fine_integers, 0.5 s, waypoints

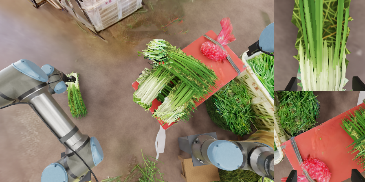R 406 -575 712, 0 1 -100, -4 100 1, 87. L 594 516 136, 0 0 -100, -14 99 0, 88. Camera 148 -20 1329, 25 -1 -97, -13 -99 -2
40588,-57456,71183,-628,31360,119,8722,59371,51570,13569,2228,-31321,-61,8760

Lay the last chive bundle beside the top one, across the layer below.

40582,-57461,71169,-603,31359,114,8725,58369,51419,5256,2380,-31230,-7,8760
